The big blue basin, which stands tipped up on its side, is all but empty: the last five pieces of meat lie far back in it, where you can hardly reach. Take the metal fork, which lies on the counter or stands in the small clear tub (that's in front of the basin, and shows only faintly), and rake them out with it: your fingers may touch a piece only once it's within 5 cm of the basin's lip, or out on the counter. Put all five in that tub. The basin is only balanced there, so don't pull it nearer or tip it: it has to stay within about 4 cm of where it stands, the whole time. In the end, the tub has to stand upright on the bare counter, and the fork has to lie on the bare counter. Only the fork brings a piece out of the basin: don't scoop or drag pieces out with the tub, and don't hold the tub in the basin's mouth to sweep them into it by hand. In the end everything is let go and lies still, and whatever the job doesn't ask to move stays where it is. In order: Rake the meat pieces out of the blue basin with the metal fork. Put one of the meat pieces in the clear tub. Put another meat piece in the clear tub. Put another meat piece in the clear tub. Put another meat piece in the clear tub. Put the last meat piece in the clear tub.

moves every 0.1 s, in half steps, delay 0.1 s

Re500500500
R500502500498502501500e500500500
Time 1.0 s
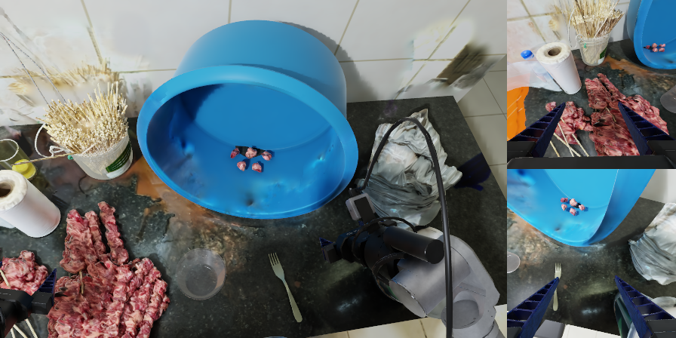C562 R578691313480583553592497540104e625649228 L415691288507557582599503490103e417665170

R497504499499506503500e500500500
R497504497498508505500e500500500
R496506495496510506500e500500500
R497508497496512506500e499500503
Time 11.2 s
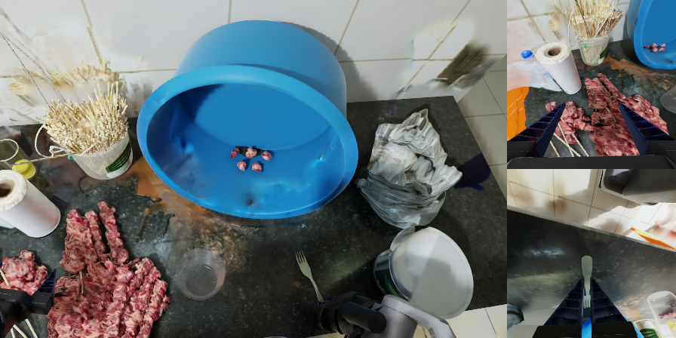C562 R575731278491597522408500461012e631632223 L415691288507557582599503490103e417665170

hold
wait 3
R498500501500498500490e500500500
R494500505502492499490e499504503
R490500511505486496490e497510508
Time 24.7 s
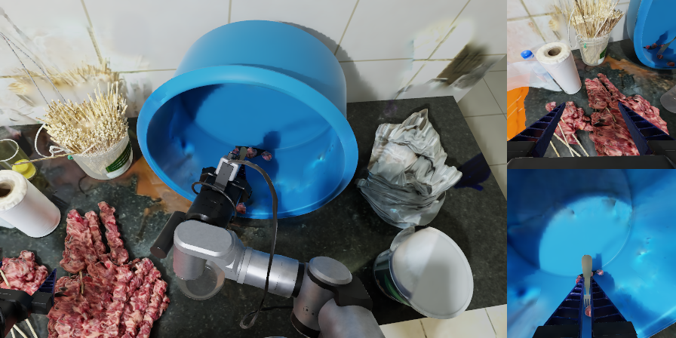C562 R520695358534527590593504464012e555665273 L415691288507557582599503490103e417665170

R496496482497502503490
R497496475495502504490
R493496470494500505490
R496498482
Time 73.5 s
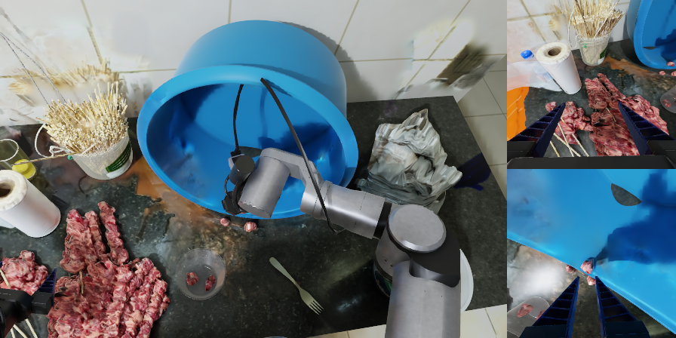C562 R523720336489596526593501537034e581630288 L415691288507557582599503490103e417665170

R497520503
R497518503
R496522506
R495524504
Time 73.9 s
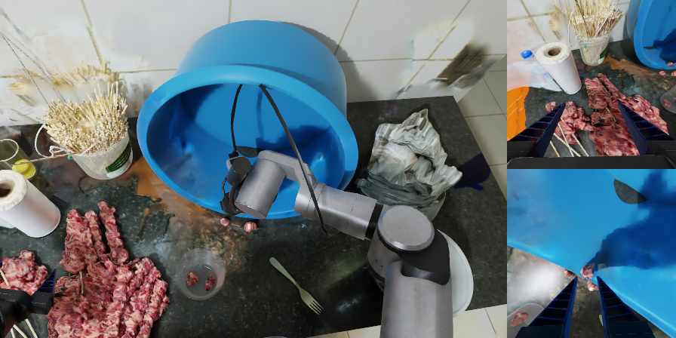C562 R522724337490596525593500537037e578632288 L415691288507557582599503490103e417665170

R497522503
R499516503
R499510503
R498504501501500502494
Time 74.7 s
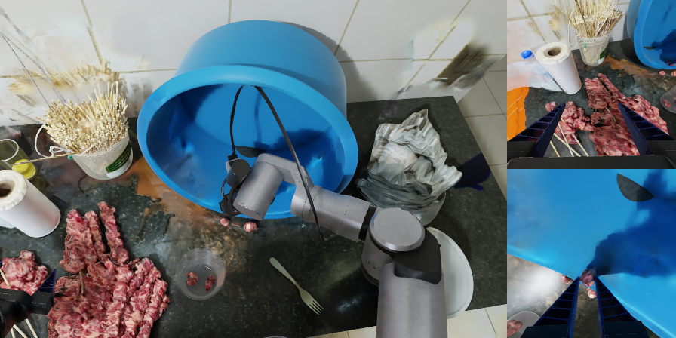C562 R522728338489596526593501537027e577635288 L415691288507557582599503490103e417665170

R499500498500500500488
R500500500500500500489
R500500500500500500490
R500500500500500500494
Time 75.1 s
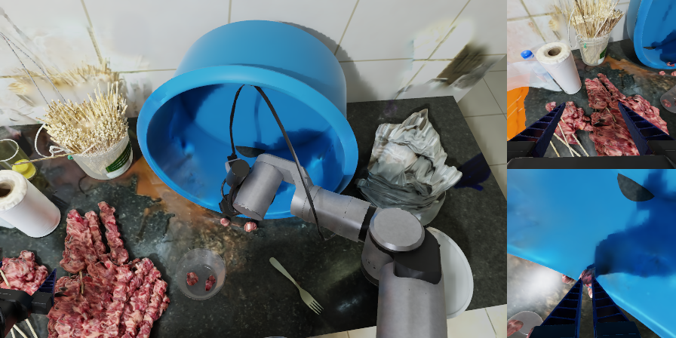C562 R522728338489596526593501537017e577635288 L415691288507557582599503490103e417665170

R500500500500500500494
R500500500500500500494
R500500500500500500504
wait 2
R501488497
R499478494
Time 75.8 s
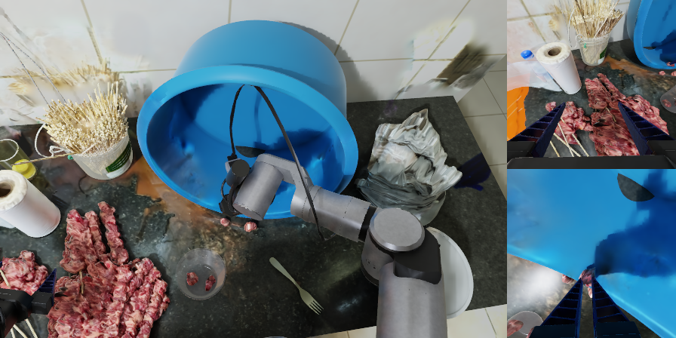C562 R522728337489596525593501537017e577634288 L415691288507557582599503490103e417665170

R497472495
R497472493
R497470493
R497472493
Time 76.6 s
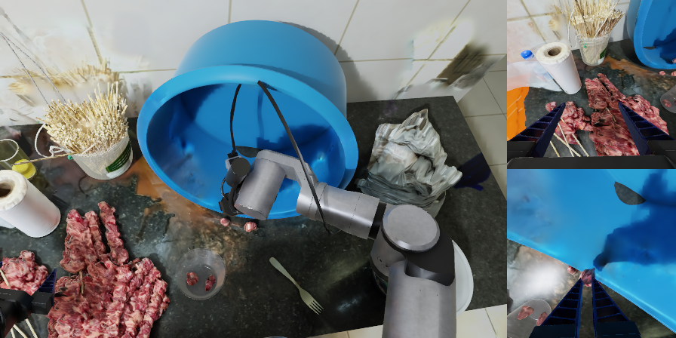C562 R522720335489596526593501537017e579630289 L415691288507557582599503490103e417665170

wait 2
R486492484494504501500e488498503
R454478444478518501500e462494509
R417458395460530499500e432492514
R401436356451534494500e411486512
R410420343450530488500e411482508
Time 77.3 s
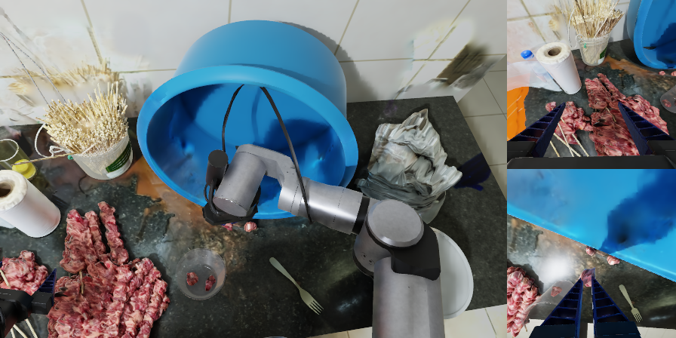C562 R511714318493600505598506520017e571629290 L415691288507557582599503490103e417665170

R436422360458518484500e421484501
R463444411473510488500e449490499
R485478467489504494500e478496499
R496496495
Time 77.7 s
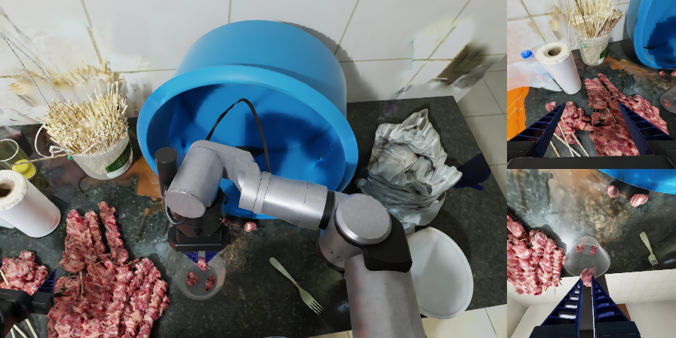C562 R499701294501598479600500506017e557626291 L415691288507557582599503490103e417665170

hold
hold
hold
R499540494e499520498
R500624476e497562488
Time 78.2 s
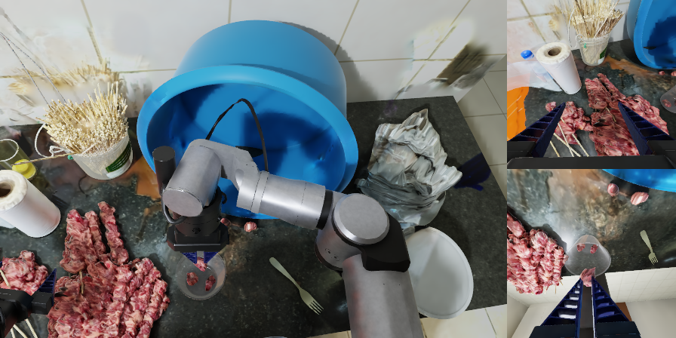C562 R499702294501598479600500506017e557628290 L415691288507557582599503490103e417665170

R507684453e496594478
R511652447e499580478
R507568472e501536488
R500514496
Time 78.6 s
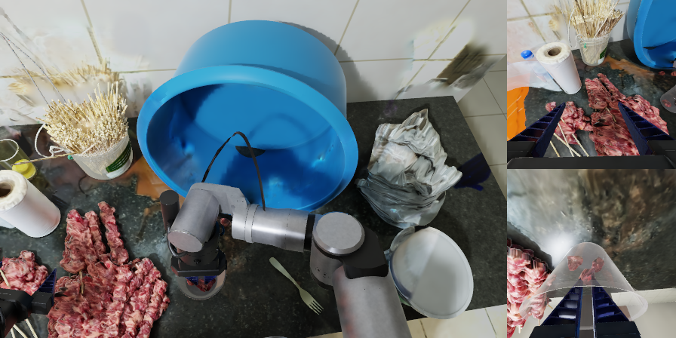C562 R500731286502598479600499506017e556641287 L415691288507557582599503490103e417665170

hold
hold
hold
R498500501501500502514
R498500501501500502511
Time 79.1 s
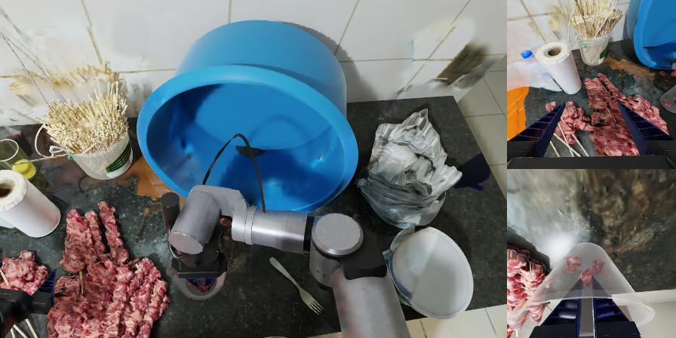C562 R500731286501598479600500506020e556641287 L415691288507557582599503490103e417665170

R500496500500500500507
R502492499
R502492499
R500496500
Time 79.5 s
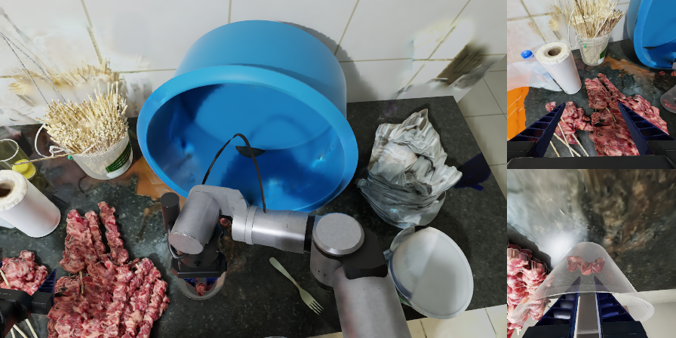C562 R499730286501598479600500506027e556641287 L415691288507557582599503490103e417665170

hold
hold
R499456518e502476508
R498358549501502497500e501424522
R494282564503500501500e503384525
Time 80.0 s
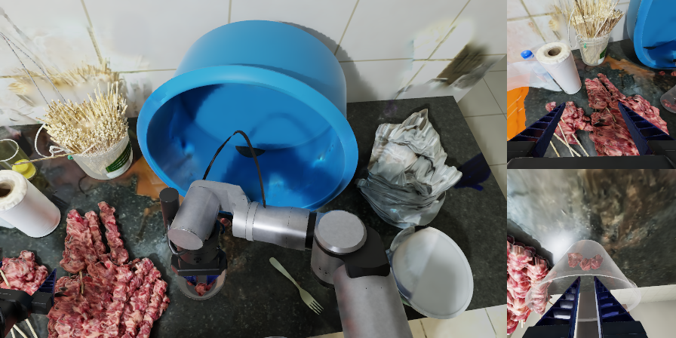C562 R500722288503597478600499506027e556637288 L415691288507557582599503490103e417665170

R490312544e502400514
R495412518e502454504
R500482504
hold
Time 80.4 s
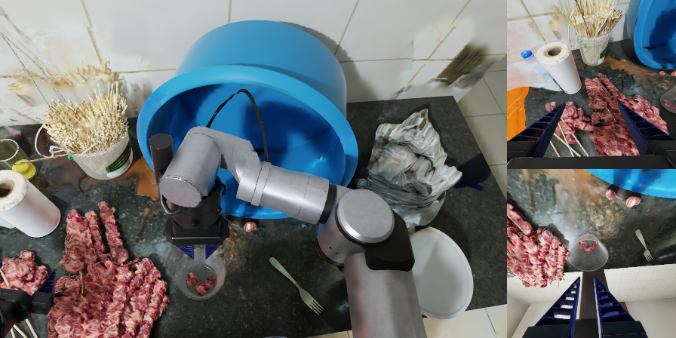C562 R499693295501598479600500506027e556622291 L415691288507557582599503490103e417665170

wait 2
R505514511504500500500e506504499
R515546542516502501500e516512501
R525582574529502502500e529520500
R539604594538498502500e538528500
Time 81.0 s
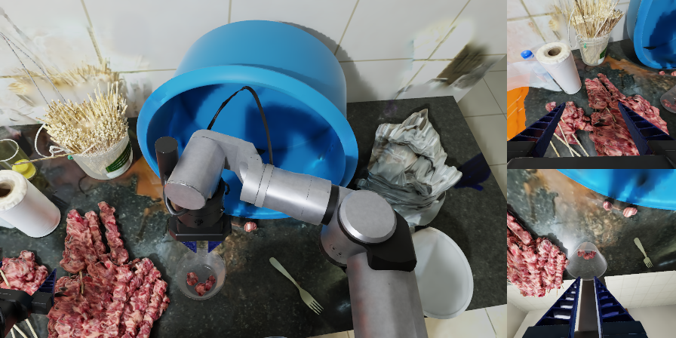C562 R500700302500599488600500505027e559623291 L415691288507557582599503490103e417665170

R550610598541490503500e545532497
R553606586538484502500e546532494
R548592566534482502500e541528494
R535568539523482503500e534522493
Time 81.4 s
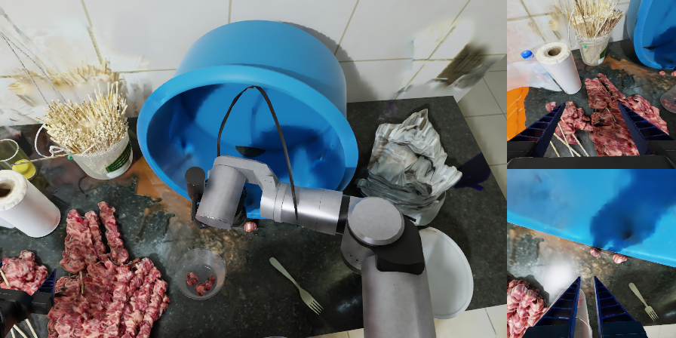C562 R510721323497598519599500513027e567629290 L415691288507557582599503490103e417665170

R521542517512486503500e522514496
R506518504504494500500e508506498
R501504497
hold
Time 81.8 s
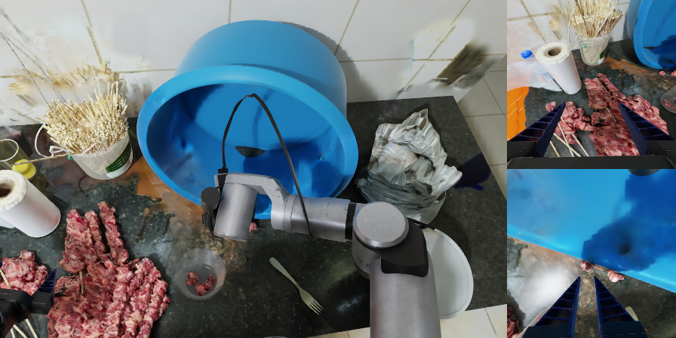C562 R513728327495596527598500521027e571632290 L415691288507557582599503490103e417665170

hold
hold
R497512503500500500511
R496524506500500500511
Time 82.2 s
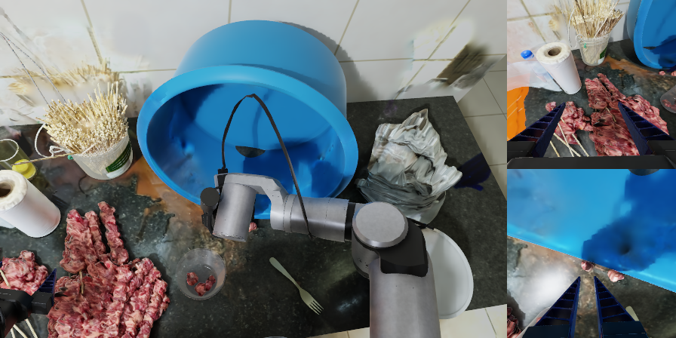C562 R513728327495596527598500520029e570632290 L415691288507557582599503490103e417665170

R499530507500500500507
R501520506
R501518506
R499522507
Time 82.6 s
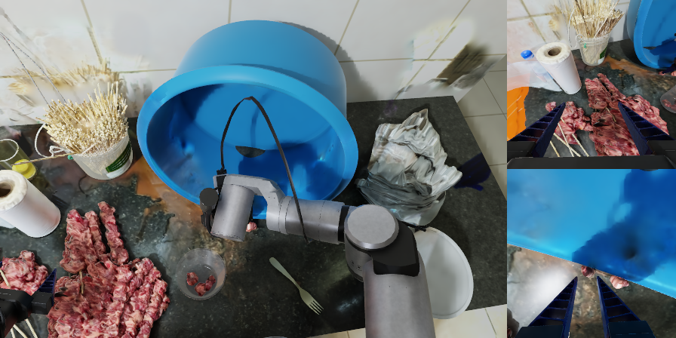C562 R513733329495596527598499521038e568635289 L415691288507557582599503490103e417665170

R500526504
R498522505
R500516504
R501510502
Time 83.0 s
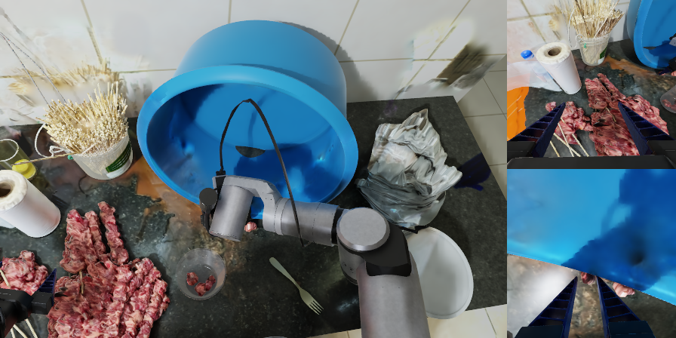C562 R512737330495596527598499521038e566637289 L415691288507557582599503490103e417665170

R501506502500500500494
R500504500500500500494
R500502500498500501488
R499502498498500501488
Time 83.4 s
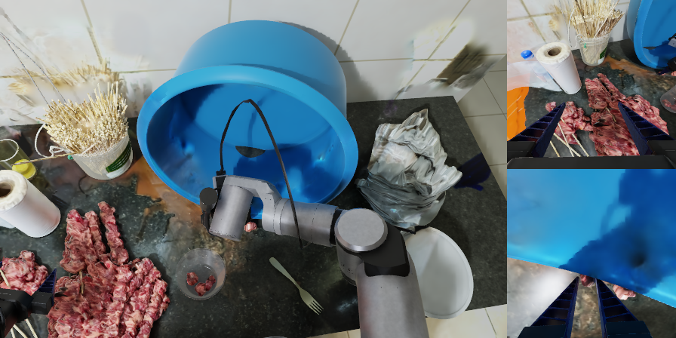C562 R513738330495596527598499520031e566638288 L415691288507557582599503490103e417665170

R500502500501500502488
R499500498501500502488
R500490496500500500494
R501478493500500500494
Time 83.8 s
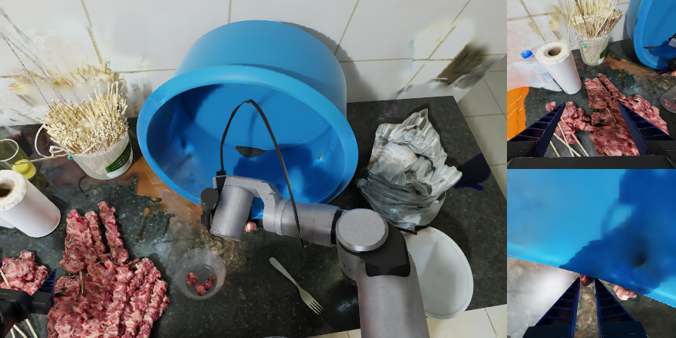C562 R512737330494596527598500520027e567637289 L415691288507557582599503490103e417665170

R499472494500500500494
R497472495500500500504
R497470495
R500470496
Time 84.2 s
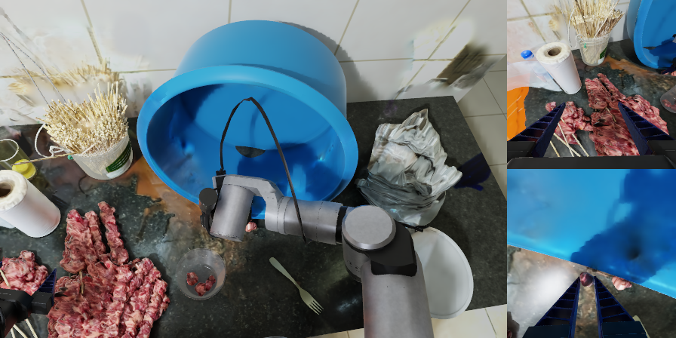C562 R512732328495596527598500520027e568635289 L415691288507557582599503490103e417665170

R499482498
R498494501
hold
hold
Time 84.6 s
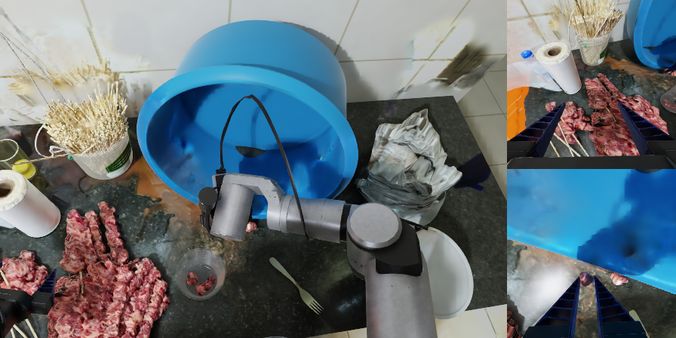C562 R512730328494596527598500520027e569633290 L415691288507557582599503490103e417665170

R492490497e498494501
R471470485500500504500e494480505
R443446467500502509500e486460509
R433426450500504509500e478442510
R432414430499502507500e475430507
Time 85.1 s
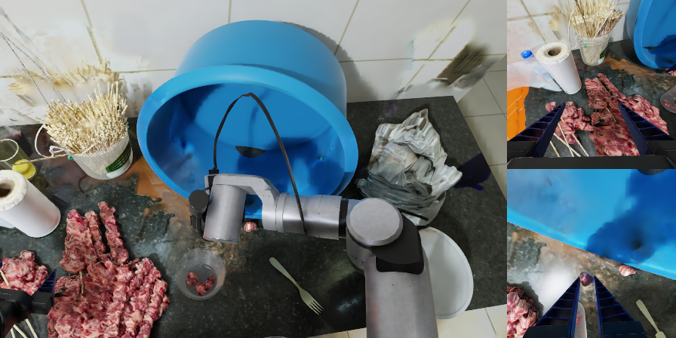C562 R505723323491596526598504517027e567627290 L415691288507557582599503490103e417665170

R440410413498502505500e471420504
R457414403499504503500e471414498
R481422401501504497500e472414493
R505434405501504493500e474418488
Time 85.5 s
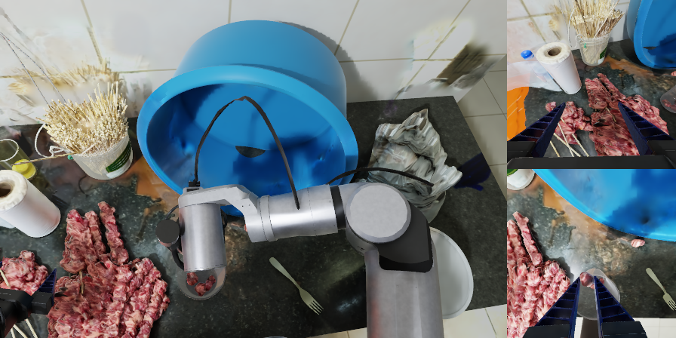C562 R494705304489596525599508512027e561611291 L415691288507557582599503490103e417665170

R521446416502504490500e477424484
R531460433504504489500e483436482
R531472453505504491500e488452484
R522484472504502494500e493470490
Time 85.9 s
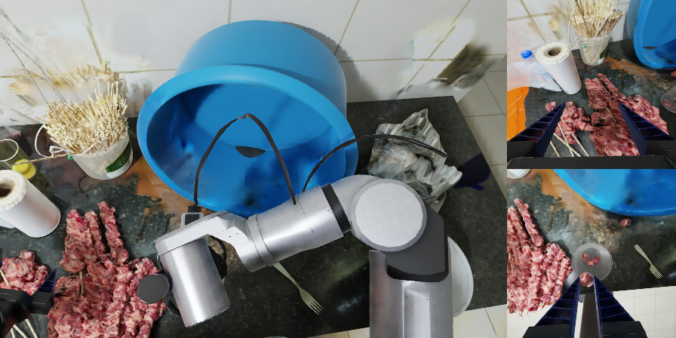C562 R498695288496596526600502507027e556598288 L415691288507557582599503490103e417665170

R510494489e498488496
R504498498
hold
hold
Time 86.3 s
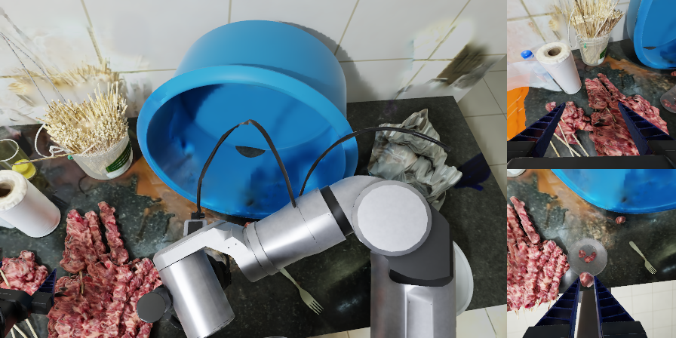C562 R500693285498596528600500506027e555597288 L415691288507557582599503490103e417665170

hold
R495520509498500501500e498516505
R486574531497502503500e490556516
R486638551497506503500e481604522
R502674552499504498500e482628517
R515668537500500496500e485622505
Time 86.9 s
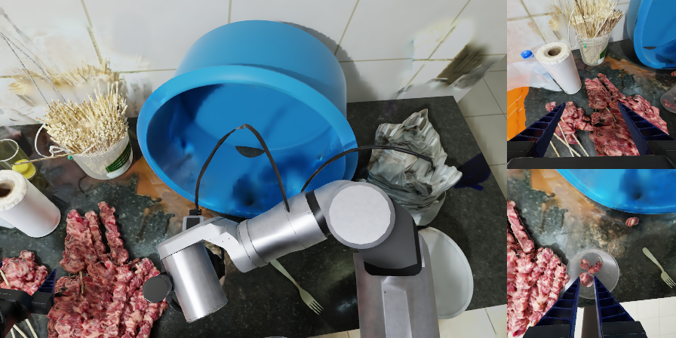C562 R497717295497596528600502506027e553610290 L415691288507557582599503490103e417665170

R519616518e493582499
R511548506e499534498
R501510502
hold
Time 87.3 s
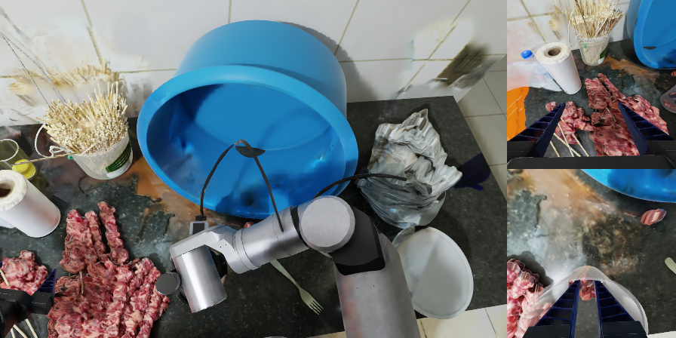C562 R499731297498596528600500506027e551623290 L415691288507557582599503490103e417665170

hold
hold
R497500499500498500514
R499500498500498500511
R500496500500500500507
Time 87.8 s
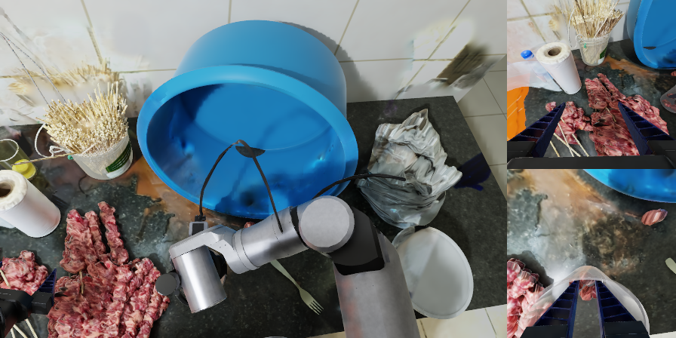C562 R499731297498596528600500506033e551623290 L415691288507557582599503490103e417665170

R500490500e518516501
R501492502e518516501
hold
hold
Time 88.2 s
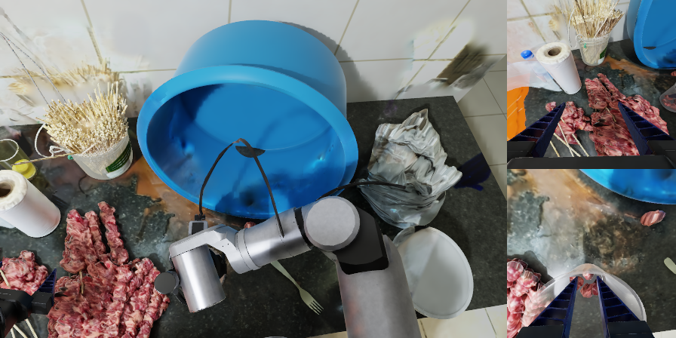C562 R499730297498596528600500506037e553624290 L415691288507557582599503490103e417665170

hold
R498476496e503484503
R492418484498502501500e508444503
R487358466497504503500e512400501
R493330452502500504500e516380492
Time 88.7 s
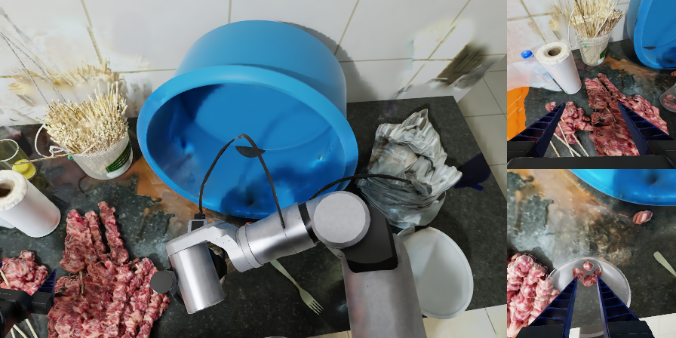C562 R498715293499597525600501503037e555615290 L415691288507557582599503490103e417665170

R507346448504494500500e517388484
R511398462505492497500e510424484
R507458486e505468491
R503492497
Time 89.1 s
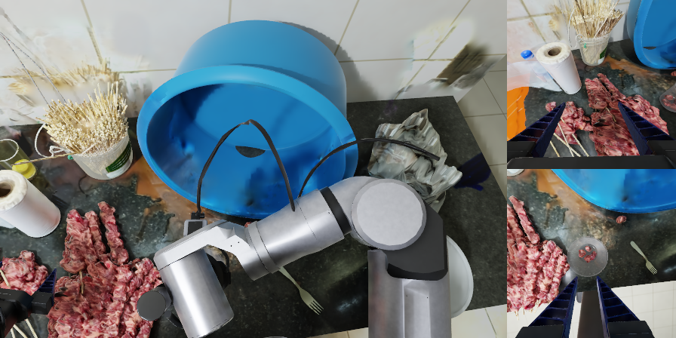C562 R499694285498596527600500506037e557599289 L415691288507557582599503490103e417665170

hold
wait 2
R501506513498502501500e508506503
R503526540495502504500e526522508
R514556579495506509500e545544512
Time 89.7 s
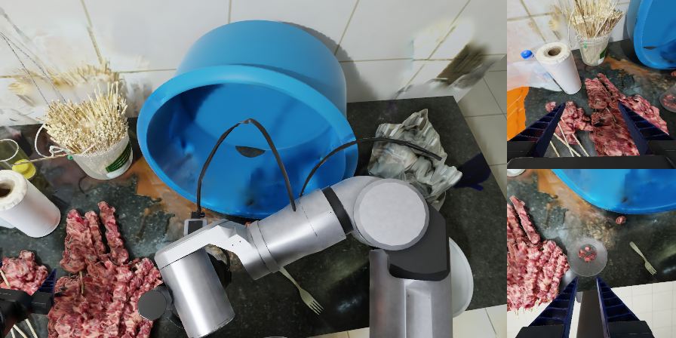C562 R499695289497596526600502507037e560602289 L415691288507557582599503490103e417665170

R539584610494508507500e561562514
R576604626497508503500e570572508
R610616628502508499500e573572501
R633614608503506492500e567564493
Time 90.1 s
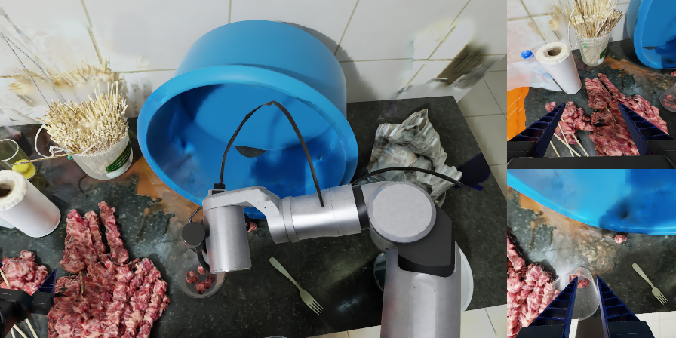C562 R510712310494596526600505505037e570612291 L415691288507557582599503490103e417665170

R626594578502504490500e553550491
R586558544501502493500e533530491
R536524516e514512496
R506506504
